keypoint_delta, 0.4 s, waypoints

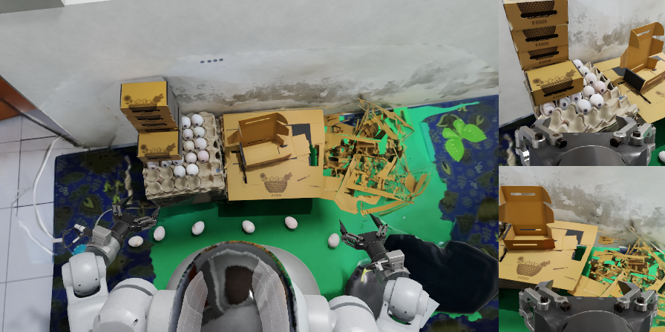R 335 1095 198, -17 60 78, 98 0 21, 97. L -321 1097 249, 28 60 75, 94 -2 -34, 97. Camera 1478, 1 95 32, 100 -1 0

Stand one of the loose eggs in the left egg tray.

R502531501535499508466499493
